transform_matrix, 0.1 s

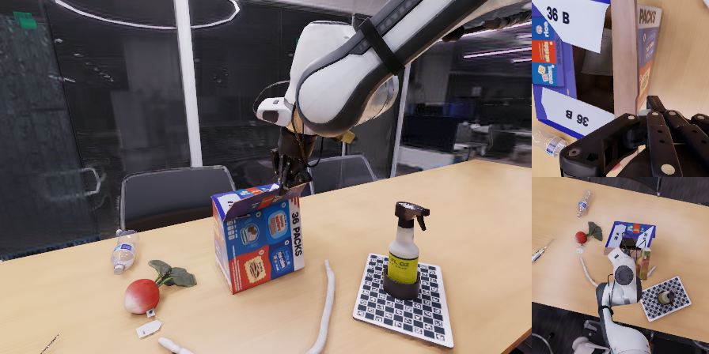R 578 177 301, 38 3 -93, -91 -15 -38, 0. Camera 70 440 512, 88 -38 -30, -40 -92 -2
matrix: 0.151 -0.914 0.376 0.578 -0.988 -0.151 0.030 0.177 0.029 -0.376 -0.926 0.301; gripper: 0.000

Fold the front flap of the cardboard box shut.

matrix: 0.171 -0.941 0.293 0.646 -0.985 -0.164 0.049 0.200 0.002 -0.297 -0.955 0.314
